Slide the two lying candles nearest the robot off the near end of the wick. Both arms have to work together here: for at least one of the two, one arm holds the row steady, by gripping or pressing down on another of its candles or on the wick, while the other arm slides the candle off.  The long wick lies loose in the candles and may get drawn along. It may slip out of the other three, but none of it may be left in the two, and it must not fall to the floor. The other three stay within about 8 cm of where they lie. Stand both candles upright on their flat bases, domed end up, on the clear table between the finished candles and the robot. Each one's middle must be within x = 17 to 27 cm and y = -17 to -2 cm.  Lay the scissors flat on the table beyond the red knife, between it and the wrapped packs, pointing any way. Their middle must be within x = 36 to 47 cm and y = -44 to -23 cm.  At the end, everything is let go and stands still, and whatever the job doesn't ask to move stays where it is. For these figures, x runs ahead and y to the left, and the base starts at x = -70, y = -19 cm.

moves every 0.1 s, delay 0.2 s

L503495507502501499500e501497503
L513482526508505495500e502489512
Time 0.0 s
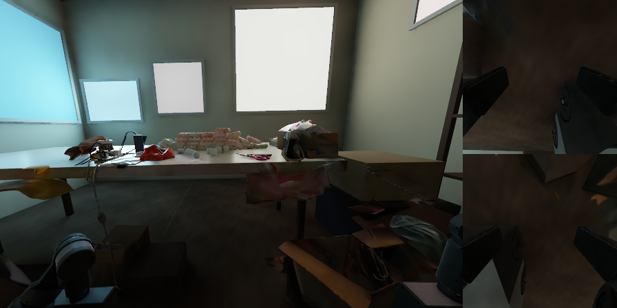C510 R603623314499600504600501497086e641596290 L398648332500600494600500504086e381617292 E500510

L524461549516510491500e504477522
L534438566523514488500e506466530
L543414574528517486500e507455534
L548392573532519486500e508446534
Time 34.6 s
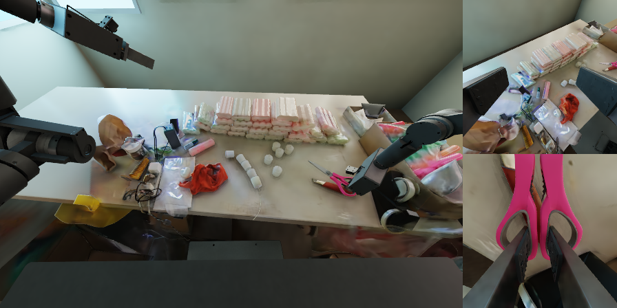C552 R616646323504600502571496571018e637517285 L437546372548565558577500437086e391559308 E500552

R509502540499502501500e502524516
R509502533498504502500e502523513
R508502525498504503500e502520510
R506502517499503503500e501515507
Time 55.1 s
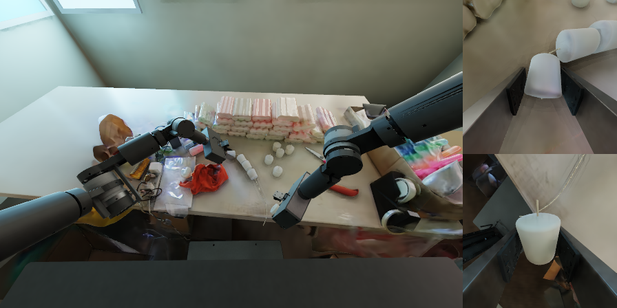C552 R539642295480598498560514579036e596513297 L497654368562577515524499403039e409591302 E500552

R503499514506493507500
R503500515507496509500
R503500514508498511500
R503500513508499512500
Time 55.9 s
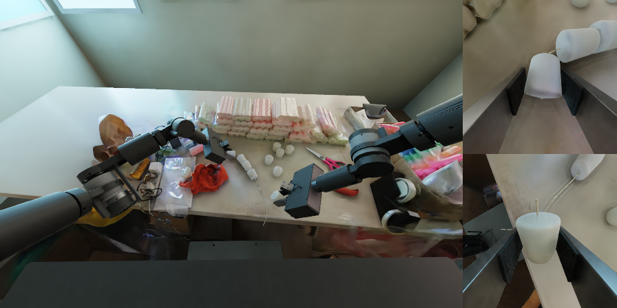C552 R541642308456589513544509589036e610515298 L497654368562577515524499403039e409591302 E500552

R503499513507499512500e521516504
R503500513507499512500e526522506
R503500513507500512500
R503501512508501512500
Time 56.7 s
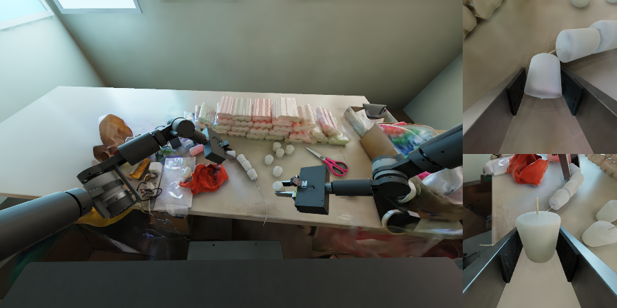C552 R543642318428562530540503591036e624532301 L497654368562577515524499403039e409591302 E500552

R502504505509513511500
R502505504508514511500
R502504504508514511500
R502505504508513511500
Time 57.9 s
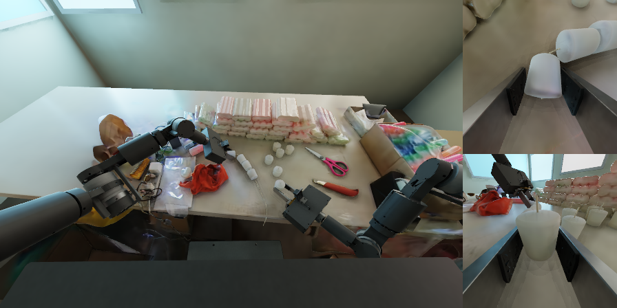C552 R545648324436517575576499565036e625586301 L497654368562577515524499403039e409591302 E500552

R500505500
R500503500
hold
R500500500500500500521
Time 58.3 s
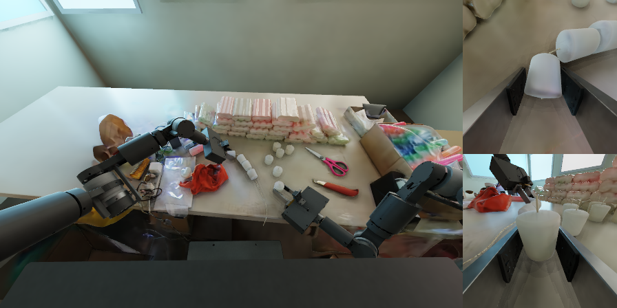C552 R545651324436517575576499565036e624588300 L497654368562577515524499403039e409591302 E500552

R500500500500500500521
R500500500500500500507
hold
hold
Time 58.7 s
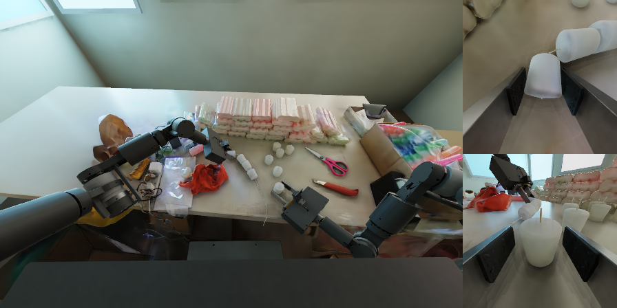C552 R545651324436517575576499565057e624588300 L497654368562577515524499403039e409591302 E500552

hold
R500499499500500500506
R501498499500500500506
R503496497
R505494494
R506492493
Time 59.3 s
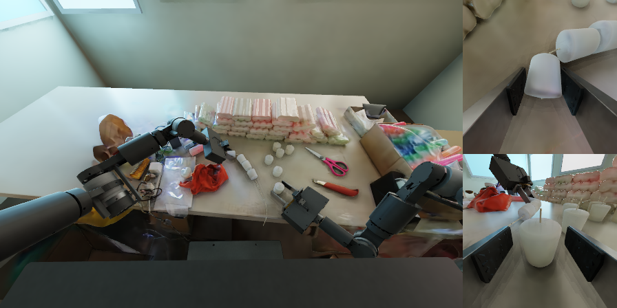C552 R545651324436517575576499565062e625588300 L497654368562577515524499403039e409591302 E500552

R506490493
R505489494
R505489495
R503488496
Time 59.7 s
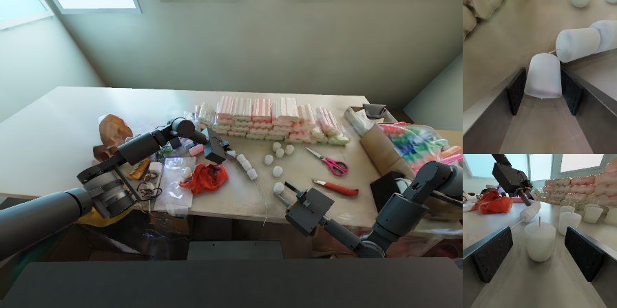C552 R547647321436517575576500565062e627587300 L497654368562577515524499403039e409591302 E500552

R502487498
R502486499
R501486499
R501487499
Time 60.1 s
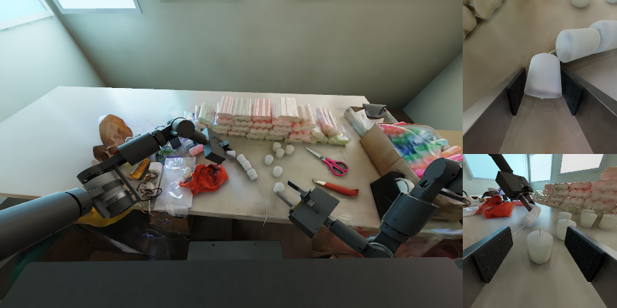C552 R549642320436517575576500565062e629584300 L497654368562577515524499403039e409591302 E500552

R501488499
R501492500
R501496500
hold
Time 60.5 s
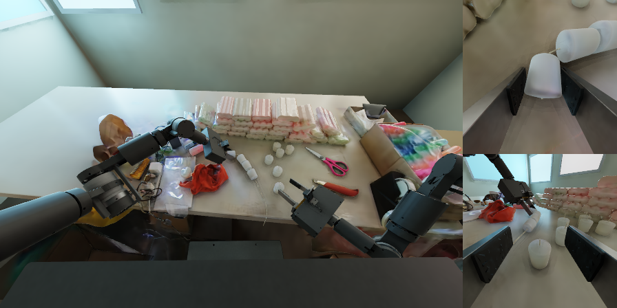C552 R549637319436517575576500565062e630580300 L497654368562577515524499403039e409591302 E500552

hold
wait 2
R499499501499499499500
R498499501498497499500
R495499504496494496500
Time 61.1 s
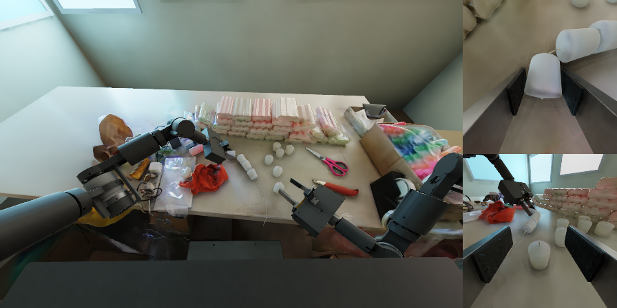C552 R549637319436518575576500565062e631578301 L497654368562577515524499403039e409591302 E500552

R493500506494491493500
R492499508493488491500
R491498509492487490500
R491497510492488490500
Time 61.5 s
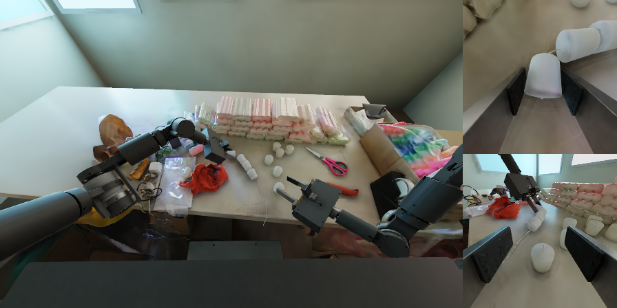C552 R546636320430527566568499573062e632566302 L497654368562577515524499403039e409591302 E500552

R491498509492488490500
R490498509490493491500
R490499510489498491500
R490500509487503491500
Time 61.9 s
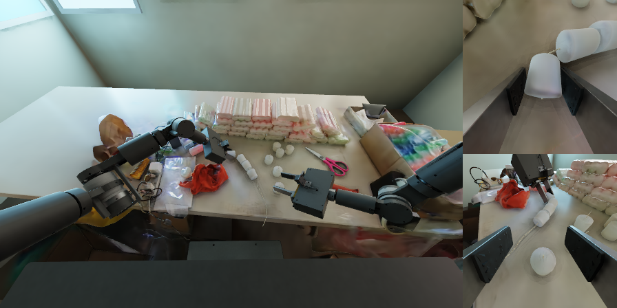C552 R543637324426546548555501583062e630543302 L497654368562577515524499403039e409591302 E500552

R491500509486506491500
R490499509486507491500
R490500509486507491500
R490500508486507492500
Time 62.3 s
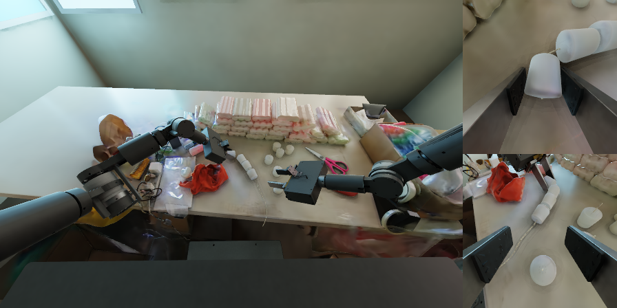C552 R538637327435565541560510579062e622529301 L497654368562577515524499403039e409591302 E500552

R490500508486508492500
R490500508486508491500e475485498
R490500508485507491500
R490501507486507492500
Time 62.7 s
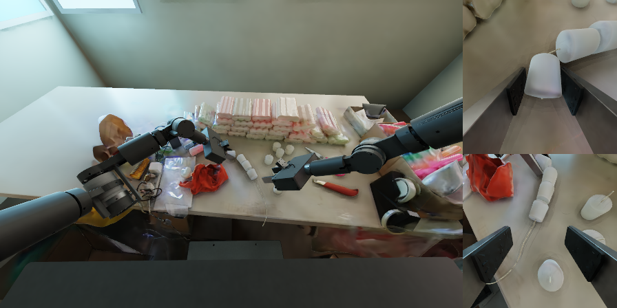C552 R535638330449580532571518569062e612520300 L497654368562577515524499403039e409591302 E500552

R490501507487506492500
R493501504492503495500
R494500503494503496500e491505505
R494502504492503495500e488508506
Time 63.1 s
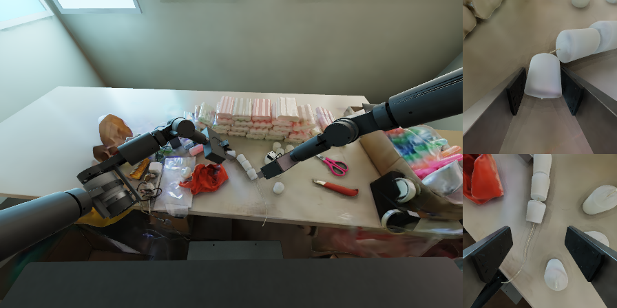C552 R531638334462590520579520558062e602517300 L497654368562577515524499403039e409591302 E500552

R494501505493502495500
R494502503492503496500
R494501504493503496500
R494501503493503496500
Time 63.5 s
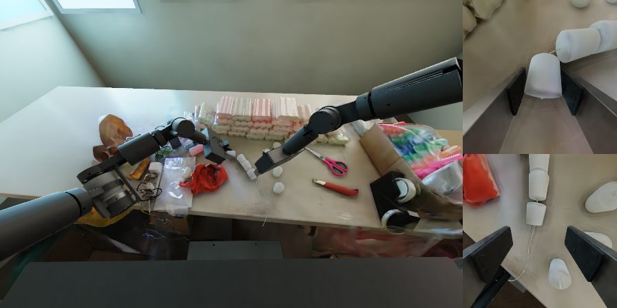C552 R529638336469594512583521552062e597520302 L497654368562577515524499403039e409591302 E500552

R495501503494502496500
R496501502495502497500
R496501502495502497500
R496501502495501497500
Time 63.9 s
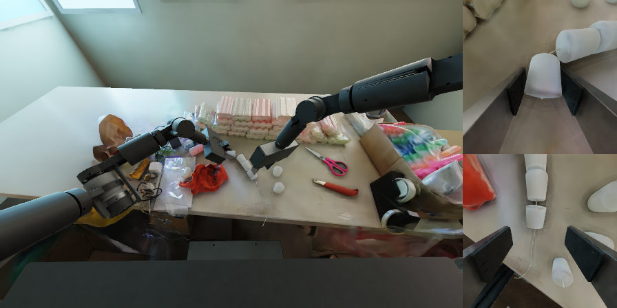C552 R527639338475597504586520547062e591523304 L497654368562577515524499403039e409591302 E500552

R496501501496501498500
R497501501497502498500
R497501502497501498500
R498501501497501498500
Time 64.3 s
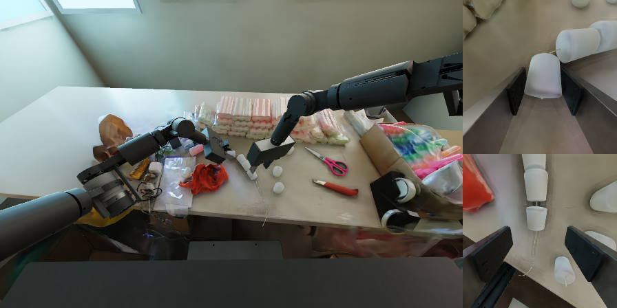C552 R526639338479598498588520544062e587526305 L497654368562577515524499403039e409591302 E500552

R498501500497501498500
R498500501
R498500501498501499500
R498500501498501499500
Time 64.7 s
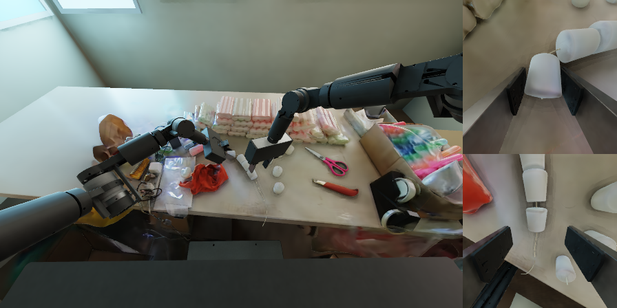C552 R525639339482598495589519542062e584528305 L497654368562577515524499403039e409591302 E500552

R498501501498501499500
R498501501497501498500
R498500501497501498500
R497500500
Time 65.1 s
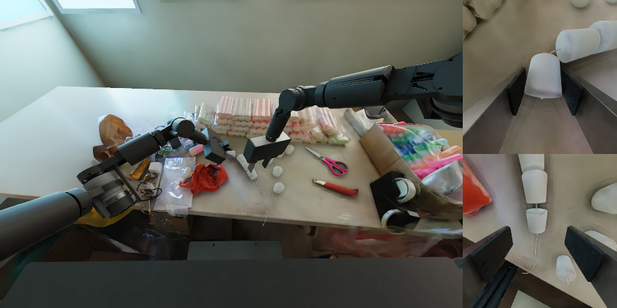C552 R524639340483598492590518540062e581530306 L497654368562577515524499403039e409591302 E500552

R498501500498501499500
R498501501
R498500501498501499500
R499500500498500499500
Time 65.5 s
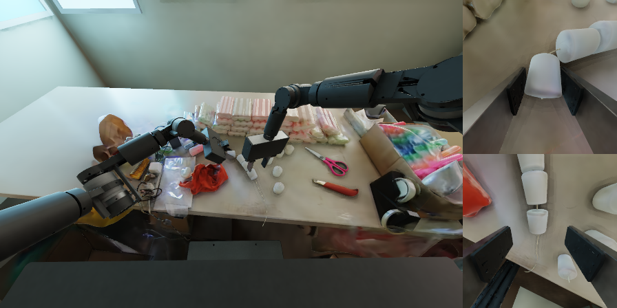C552 R524640340485598489591518538062e579533306 L497654368562577515524499403039e409591302 E500552

hold
hold
hold
hold
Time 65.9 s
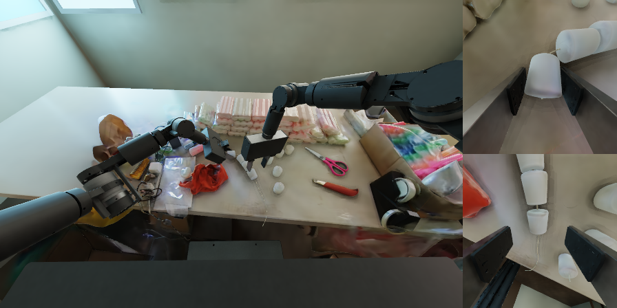C552 R523640340486598488591517537062e577535306 L497654368562577515524499403039e409591302 E500552

R499501500
R499502500
R499506500
R498510500
R497512499500501499500
R497513499
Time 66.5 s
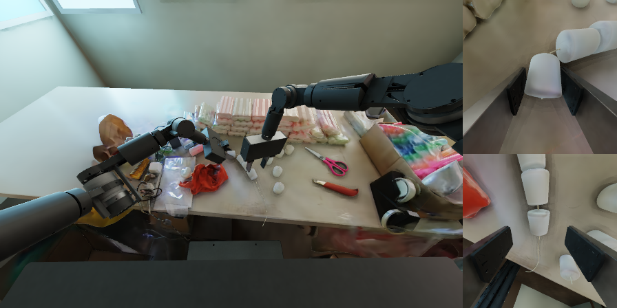C552 R523641340486598487591518537062e576536306 L497654368562577515524499403039e409591302 E500552

R497513499
R497513498
R497513498
R498513499
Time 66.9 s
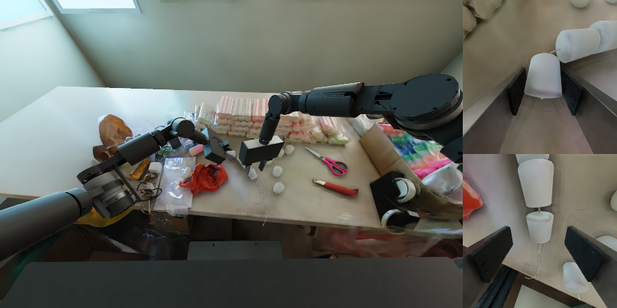C552 R521646340486598487591517537062e575540307 L497654368562577515524499403039e409591302 E500552

R498513498
R498512498
R499509499
R499507499
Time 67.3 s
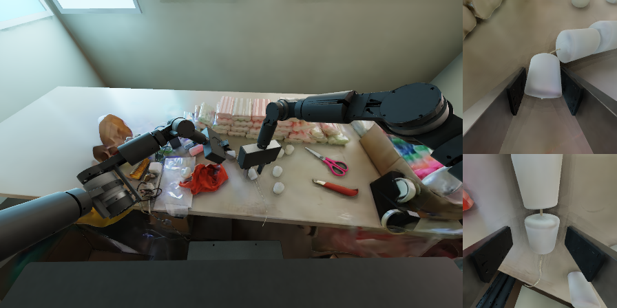C552 R520652339486598487591518536062e574543307 L497654368562577515524499403039e409591302 E500552

R499505499
R500503500e503506502
R500501500500500500495e503505502
R500500500499500500495
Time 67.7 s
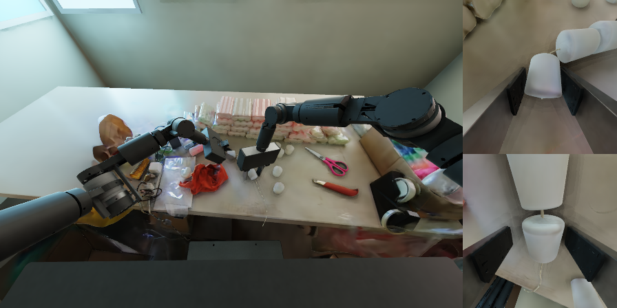C552 R520654338486598487591518537062e573545308 L497654368562577515524499403039e409591302 E500552

R500500500500500500493
R500500500500500500493
R500500500500500500493
R500500500500500500493
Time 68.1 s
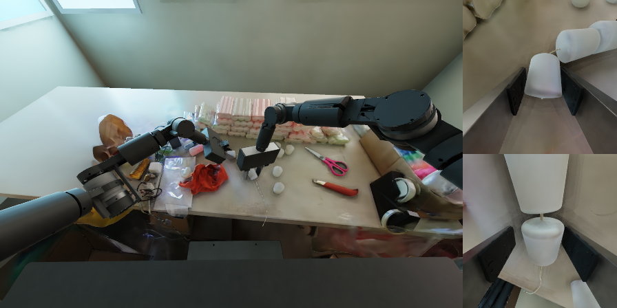C552 R520655339486598487591518536055e574546308 L497654368562577515524499403039e409591302 E500552

R500500500500500500493
R500500500500500500493
R500500500500500500493
R500500500500500500493
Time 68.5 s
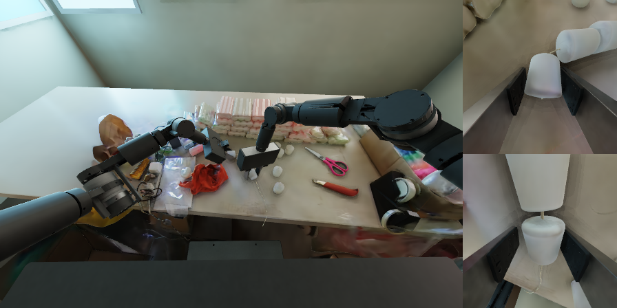C552 R520655339486598487591518536045e574546308 L497654368562577515524499403039e409591302 E500552

R500500500500500500493
R500500500500500500493
R500500500500500500493
R500500500500500500495
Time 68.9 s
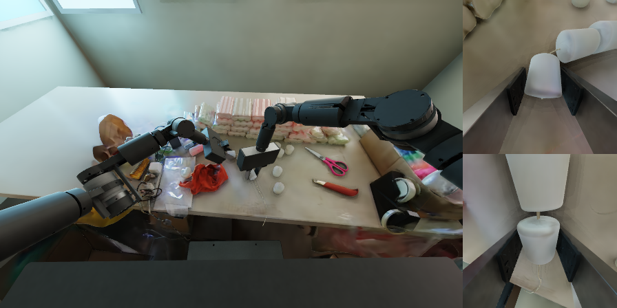C552 R520655339486598487591518536037e574546308 L497654368562577515524499403039e409591302 E500552

R500500500500500500495
R500500499500500500506
R501499499
R502499496
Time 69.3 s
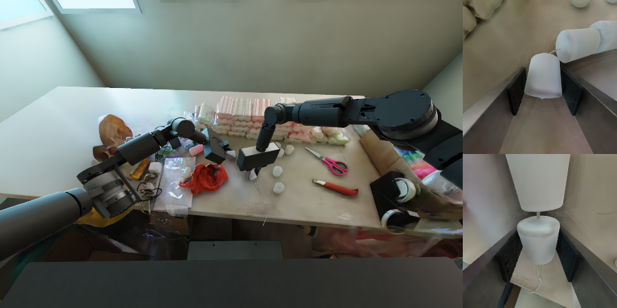C552 R520655339486598487591518536036e574546308 L497654368562577515524499403039e409591302 E500552

R503499493
R504498492
R504498491500502500500
R505498489500504500500
